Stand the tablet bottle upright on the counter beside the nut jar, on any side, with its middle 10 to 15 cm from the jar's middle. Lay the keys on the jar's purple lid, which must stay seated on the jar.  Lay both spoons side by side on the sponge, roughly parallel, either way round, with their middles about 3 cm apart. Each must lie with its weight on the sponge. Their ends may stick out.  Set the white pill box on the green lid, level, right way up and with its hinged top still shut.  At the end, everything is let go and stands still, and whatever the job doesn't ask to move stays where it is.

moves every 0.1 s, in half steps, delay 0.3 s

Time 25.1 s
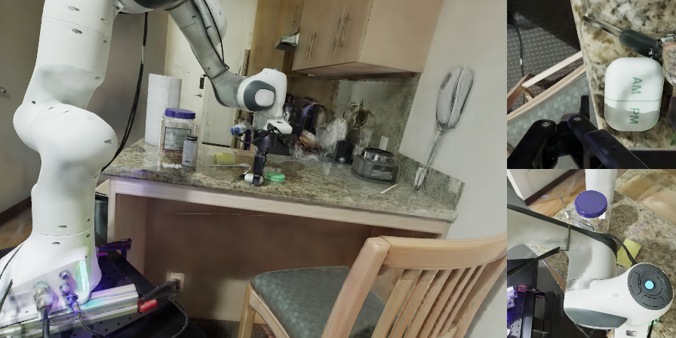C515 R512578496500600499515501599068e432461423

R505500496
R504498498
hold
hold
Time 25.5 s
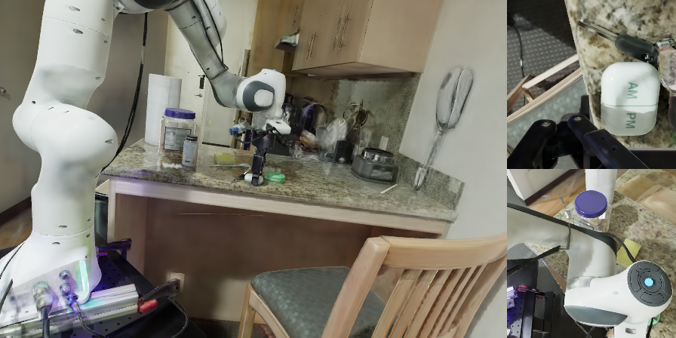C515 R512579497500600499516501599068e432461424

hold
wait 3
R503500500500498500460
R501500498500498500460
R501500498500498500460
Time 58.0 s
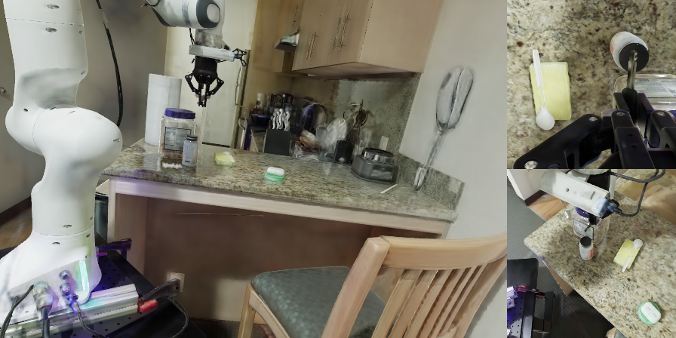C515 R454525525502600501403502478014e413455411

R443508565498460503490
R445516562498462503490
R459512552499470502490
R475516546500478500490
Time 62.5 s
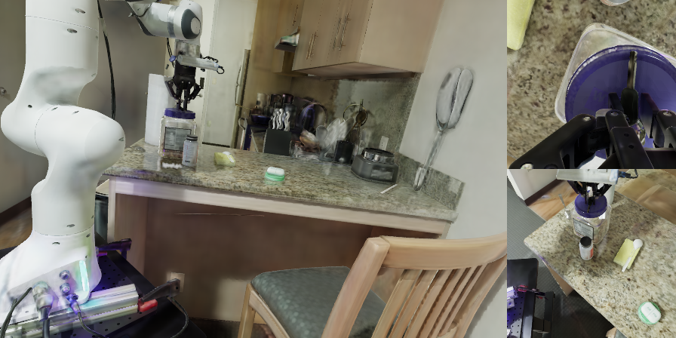C515 R435534541500600500418500442026e414458422

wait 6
R500472500
R500444500
R497398500
R493364503500498500500
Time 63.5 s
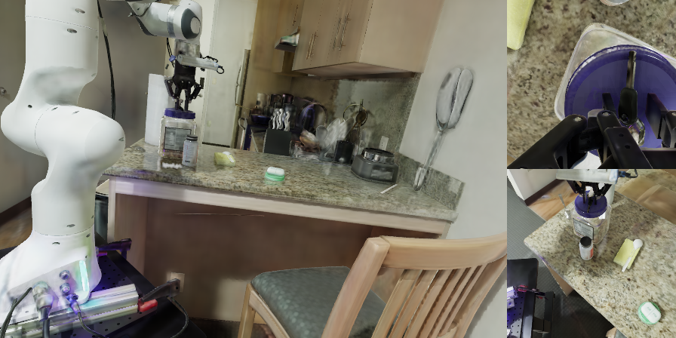C515 R434534540500600500418500442032e414457422

R467378509500490497500
R442408513496482495500
R430442517493476495500
R425490521492474494500
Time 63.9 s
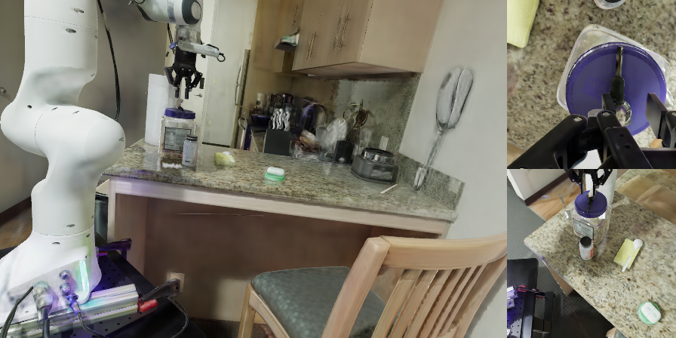C515 R433518539501600500419500442032e414457421

R426522526492472494500
R426548529492472494500
R447544527493478495500
R451554525493480495500
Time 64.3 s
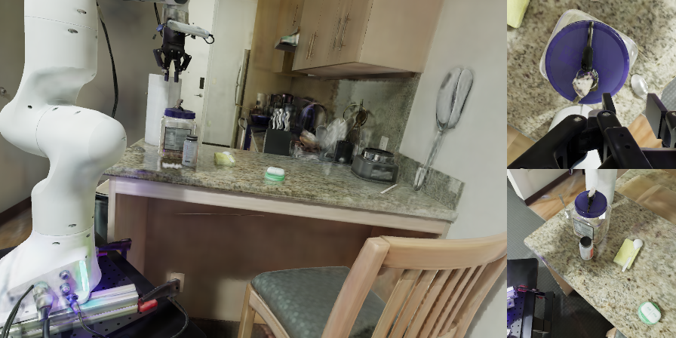C515 R422511539503600498425501434032e412457422

R454560521496480495500
R446570521496478495500
R456560521499482494500
R458568522501482496500
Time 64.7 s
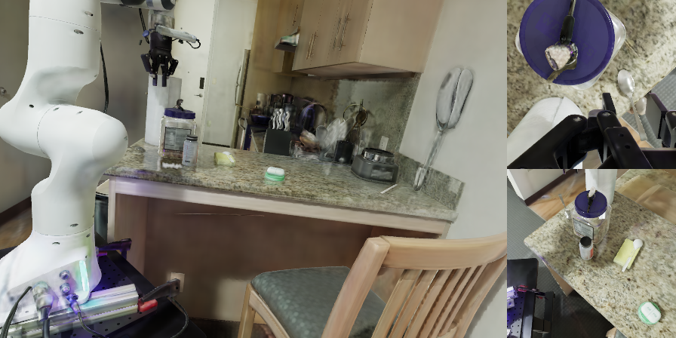C515 R412518540507600493434500425032e411458426

R460576523501482496500
R458586522501482496500
R466572520502486497500
R466576520502486497500
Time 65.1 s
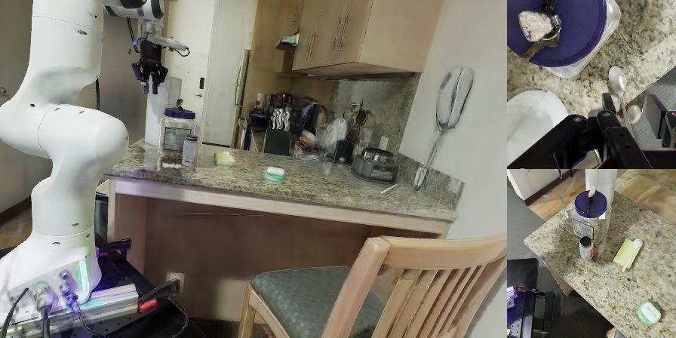C515 R405525541510599492439499420032e410459427

R465578519502486497500
R459588520502484497500
R466574518501488498500
R463578518501488498500
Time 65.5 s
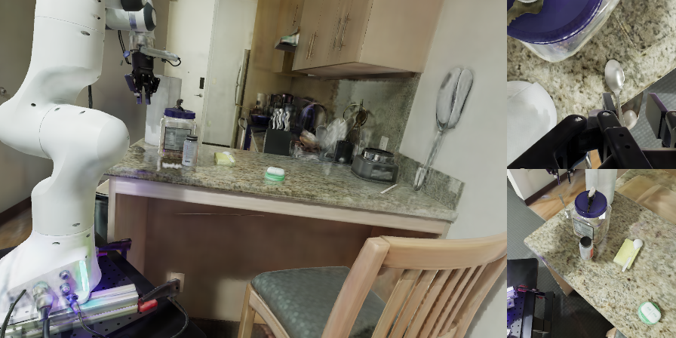C515 R399536542513599491445499416032e409460430

R465578519502488497500
R462580520502488497500
R463576518502490497500
R466566518501492498500
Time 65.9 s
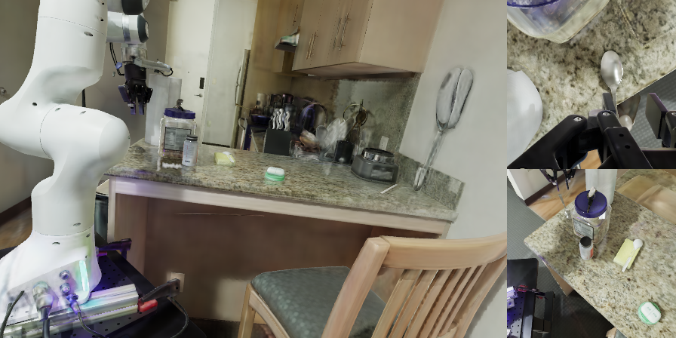C515 R394546542515598490451499413032e408461432

R472556519503494500500
R476548517506496499500
R480540518506498499500
R482536515
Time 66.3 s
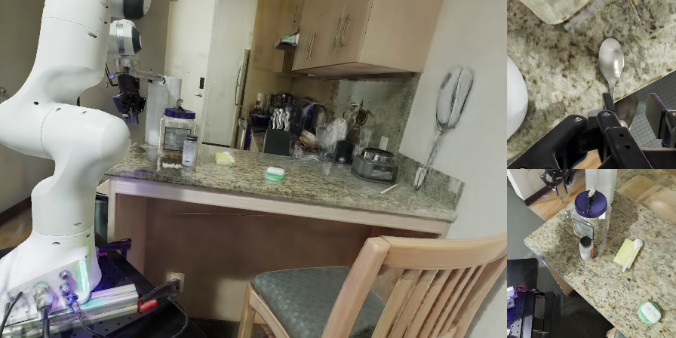C515 R389556543518598490457498410032e407463436

R482532515504498501500
R482530515
R484530516
R484530516504500501500
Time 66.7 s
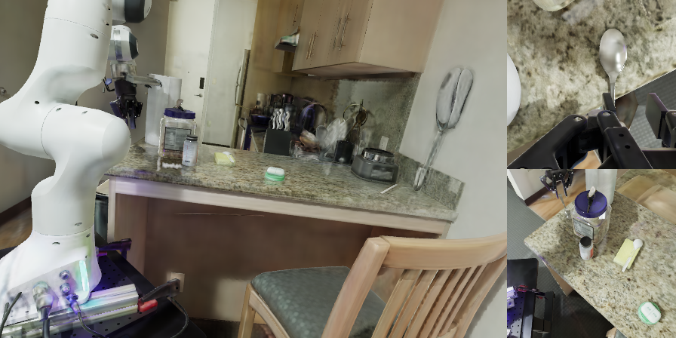C515 R387560543519598490459499409032e407464438

R487526515
R488522514
R491516513
R491514513
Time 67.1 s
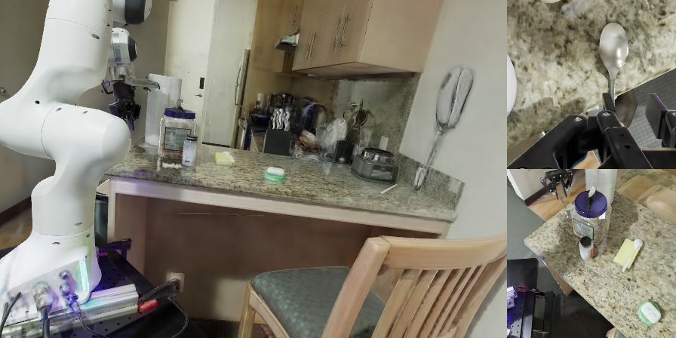C515 R386562543519598491461499408032e407464439

R491512513
R491512513
R493512510
R495510507
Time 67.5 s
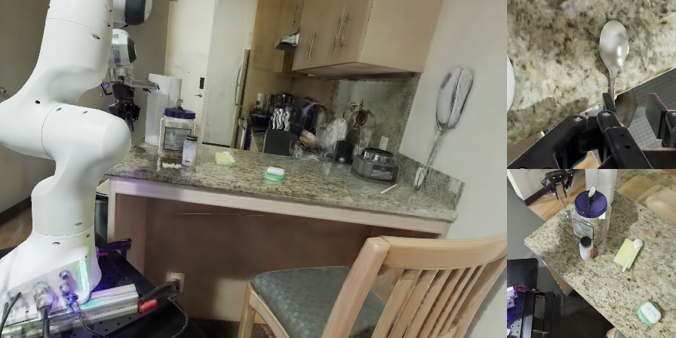C515 R385563544519598491461499408032e407464439

R499506504
hold
hold
hold
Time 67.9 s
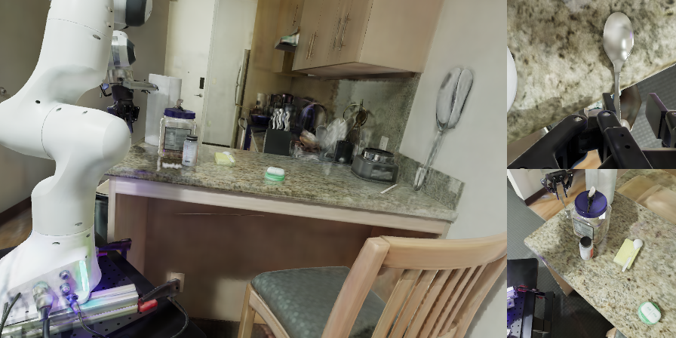C515 R384565545519598492460500408032e407465440

R503496500
R503496500
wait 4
R505518496500496500500
R509534497
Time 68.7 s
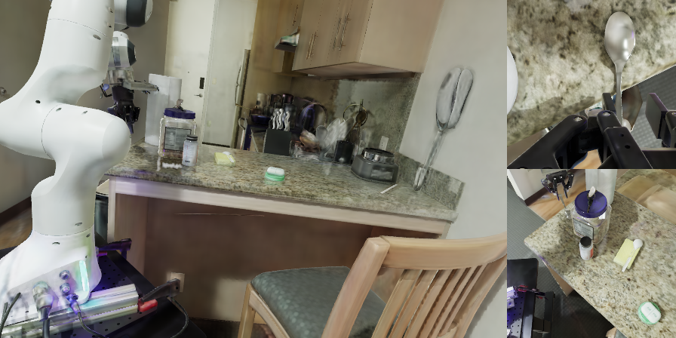C515 R384565545518598493460501409032e407465440

R512544496
R513548495
R511546495
R509542497
R507536497
R507530497
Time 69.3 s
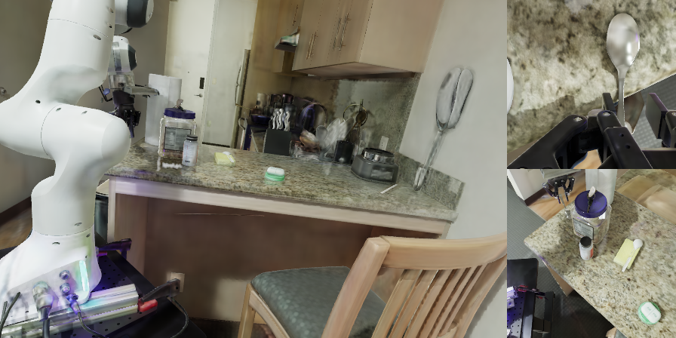C515 R386570544519598493460501408032e408465441

R507528497
R508528499
R508528499
R507524500
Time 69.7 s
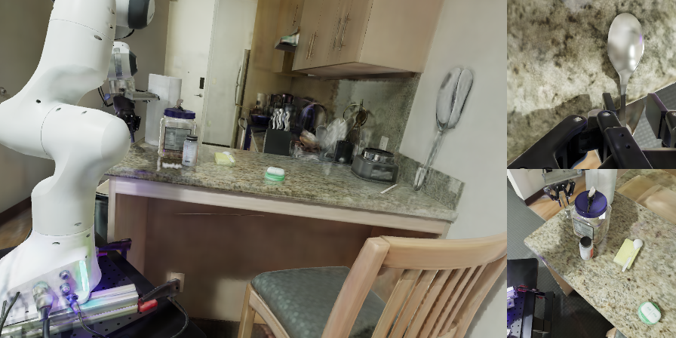C515 R386574544518598493461501408032e408466442

R507518500
R504514501
R504510501
R504510501
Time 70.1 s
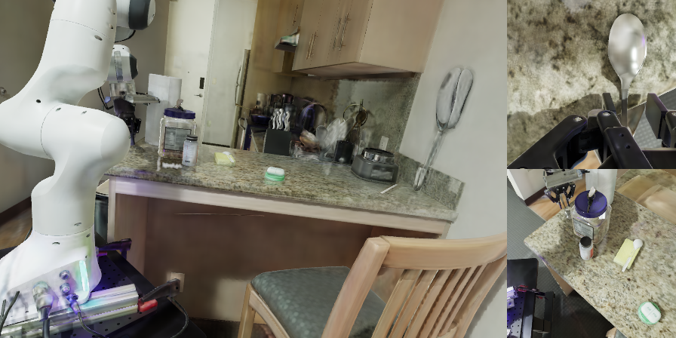C515 R387576544518598493461501408032e408466442

R504510501
R503510500
R502508501
hold
hold
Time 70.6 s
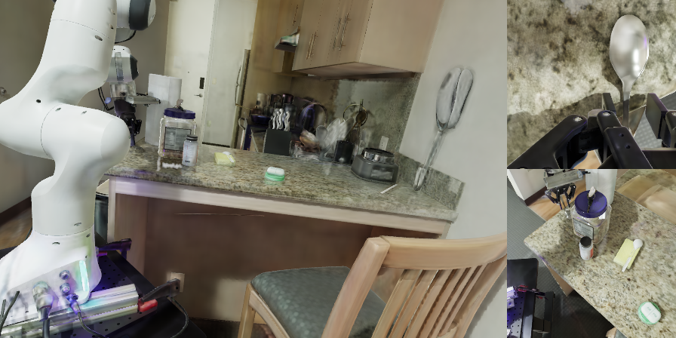C515 R387577544518598493461501408032e408466442

hold
R497502500498498499468
R497502500498498499468
R497502498498498499471
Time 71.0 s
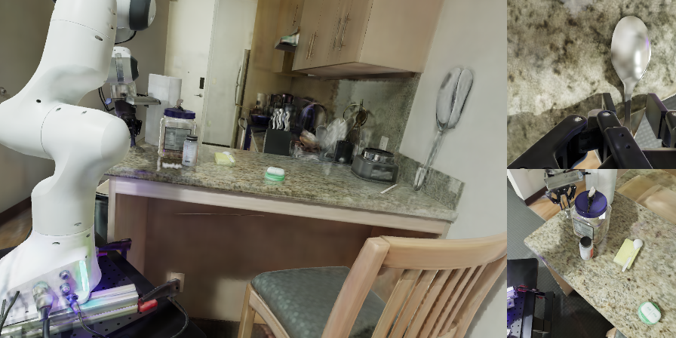C515 R388577544519598493461501408032e408466442

R497504498497500500480
R500502497497500500489
R500502497497500500495
R500502497497500500495
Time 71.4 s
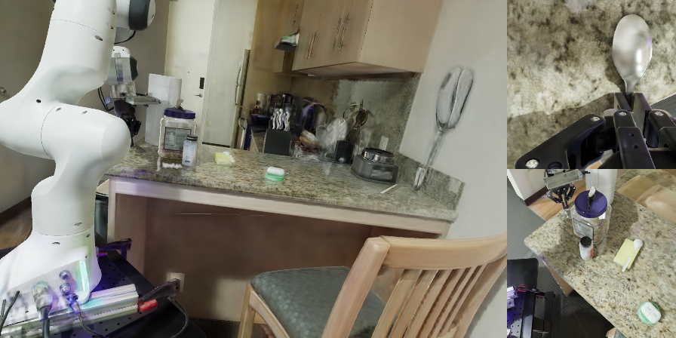C515 R387577544519598493462501408008e408466442

R501502496497500500495
R501502498
R500502497
R500502497
R501502498
R500474497
R497444498
R502398494499508502495
R505358489499514502495
R518330474500522503495
R517362473502518501495
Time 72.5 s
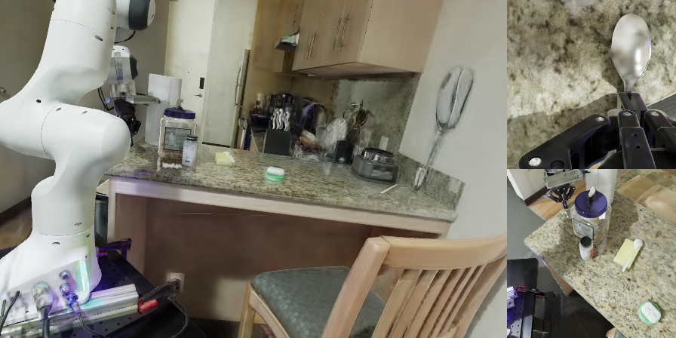C515 R388575544520598492461501408005e408466441

R528364463503526502495
R538368453502534501495
R549358444500544503495
R562350443500550503495
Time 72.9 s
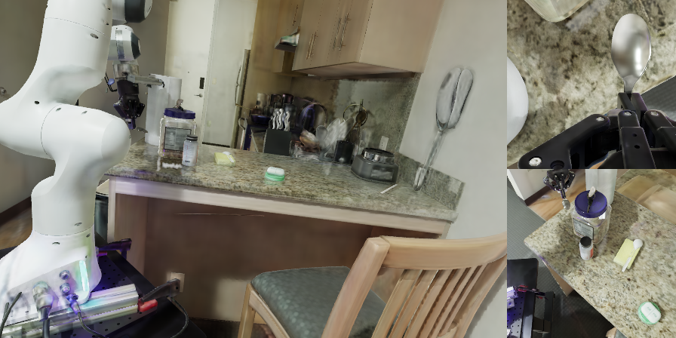C515 R390557543519598491454501411005e408463436

R569346443502552504495
R583356451503554502495
R595368459503556502495
R592394474502550504495
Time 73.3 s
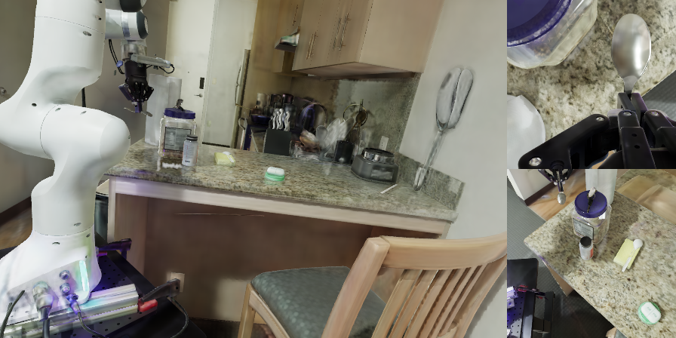C515 R398540537518598487438500422005e408460429

R586418485502542504495
R578434493502536504495
R551452497500528503495
R550460505499526504495
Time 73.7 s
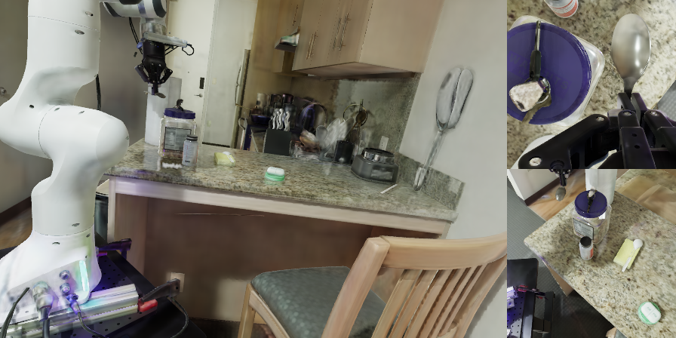C515 R414523532515598484420502440005e410458424

R557466513499526504495
R571468518501528506495
R559472517501522506495
R562480519501520506495
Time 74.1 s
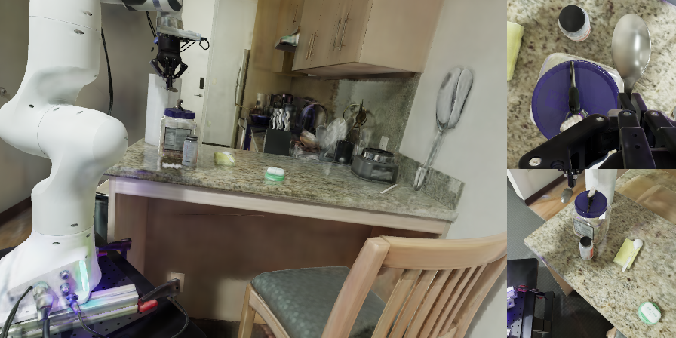C515 R427517532512598482412502452005e413459426

R564486520502520504495
R573492521502522504495
R556490517500520503495
R557504520500518503495
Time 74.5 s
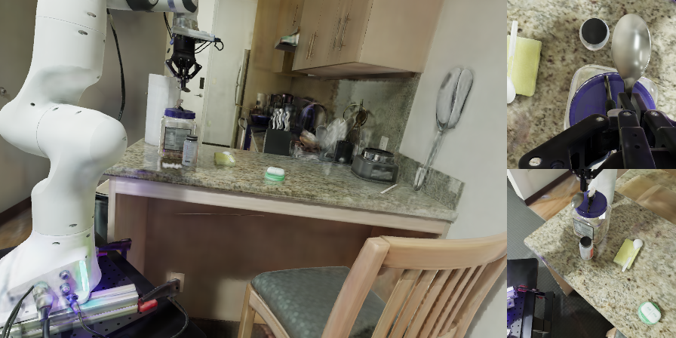C515 R438516535510598481408502461005e416460430

R557514523500516503495
R563524525500514503495
R553518522503512502495
R551528525504510501495
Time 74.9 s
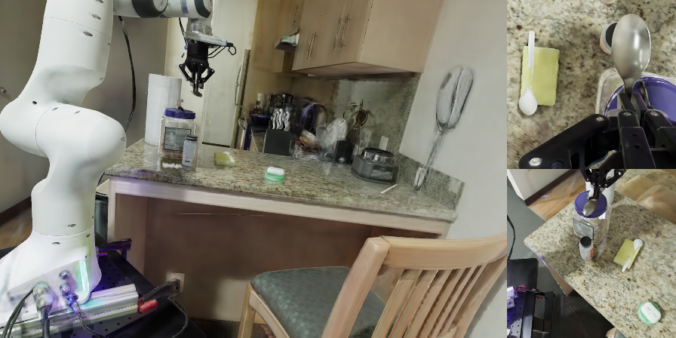C515 R449519537508598480405501468005e420463435

R548536529506506502495
R552546531506506502495
R542536527504504501495
R542542524
